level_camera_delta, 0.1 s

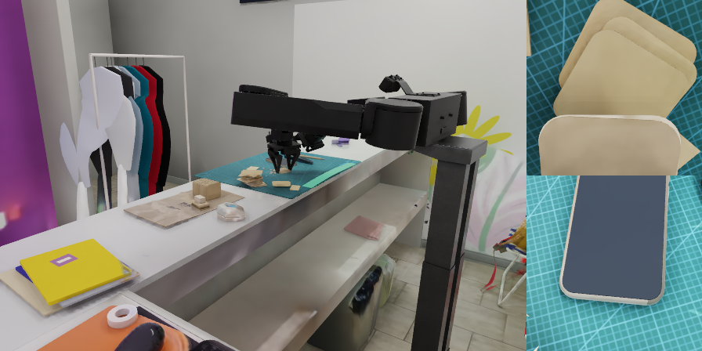R 149 363 1558, -43 72 54, 78 1 62, 99. L 74 371 1319, 0 100 5, 86 -3 50, 49. Camera 441, 0 29 96, 100 0 0

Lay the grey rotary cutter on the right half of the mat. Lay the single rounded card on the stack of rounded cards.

R500500500500500500501 L499517518500503503456
